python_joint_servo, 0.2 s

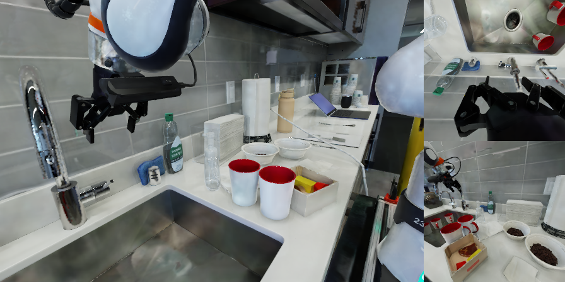R joints -73 -13 101 -132 -1 160 29, 555 280 232, 47 2 -88, -6 100 0, 87. Camera 92 452 354, 65 -70 -31, -74 -67 -4
arm.servo_j([-1.272, -0.225, 1.770, -2.300, -0.016, 2.791, 0.507])
arm.gripper.move(0.087)

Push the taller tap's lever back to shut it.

finish()
